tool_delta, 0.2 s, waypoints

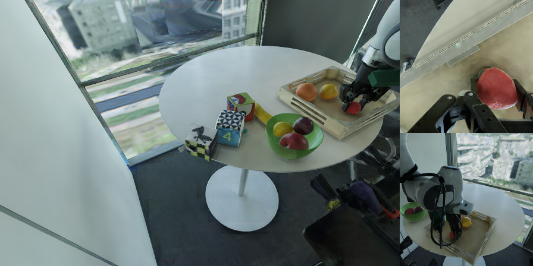R 509 471 548, 0 100 -1, -100 0 7, 44. Camera 496, -6 71 70, 100 9 0

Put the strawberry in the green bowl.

R502499498500500500460
